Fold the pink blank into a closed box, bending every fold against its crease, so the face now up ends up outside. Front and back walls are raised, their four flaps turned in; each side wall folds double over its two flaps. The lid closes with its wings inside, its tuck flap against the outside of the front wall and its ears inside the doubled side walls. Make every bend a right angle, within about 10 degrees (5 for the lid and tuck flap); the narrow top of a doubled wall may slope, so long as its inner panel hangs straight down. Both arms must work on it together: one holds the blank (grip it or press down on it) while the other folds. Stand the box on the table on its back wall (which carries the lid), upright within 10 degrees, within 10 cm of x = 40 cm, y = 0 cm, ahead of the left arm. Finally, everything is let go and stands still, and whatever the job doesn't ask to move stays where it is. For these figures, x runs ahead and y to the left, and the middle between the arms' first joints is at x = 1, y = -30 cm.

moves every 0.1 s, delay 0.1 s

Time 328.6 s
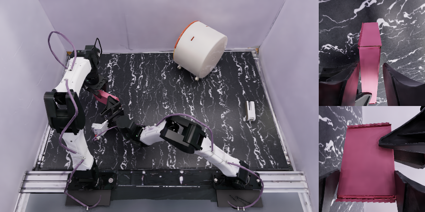C559 R437715388427504568504400509081 L428711398480597511547499588035

L500500500500500500495
L500501500500500500495
L500501500500500500495
L500501500500500500495
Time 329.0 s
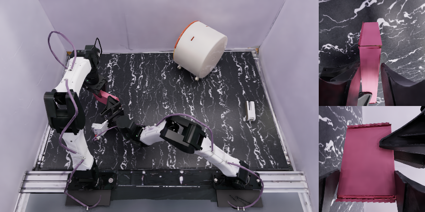C559 R437715388427504568504400509081 L428711398480597511547499588030

L500501500500500500495
L500501500500500500495
hold
hold
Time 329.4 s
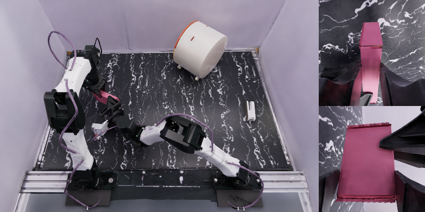C559 R437715388427504568504400509081 L428711398480597511547500588026

hold
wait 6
R500499499500500501514
R501499499500500500510
R505498493500500501509
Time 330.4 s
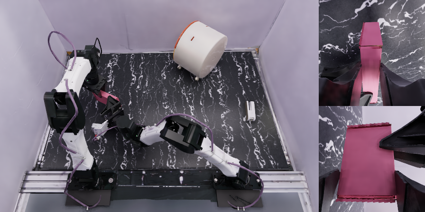C559 R437715388427504568503400509090 L428711398480597511547499588026

R508497487
R513493477
R514490468
R519488462
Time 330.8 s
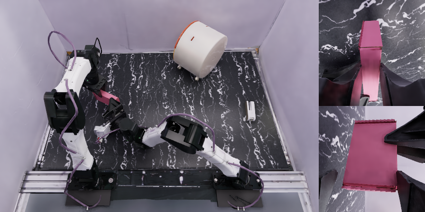C559 R441717383426506567501401510091 L428711398481597512547499588026

R522484461501502503500
R519482473502503504500
R522475477502503506500 L500504499498500501500
R524474481502504506500 L500506499498500503500
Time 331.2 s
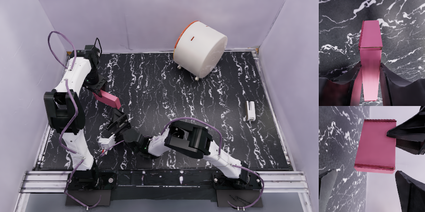C559 R445717371425508566499401510091 L428711398481597512547499588026

R525478481501504505500 L500507500497501504500
R521477483501503505500 L499511500497500503500
R516478484501503505500 L499513500498500503500
R515483487501503504500 L499513500
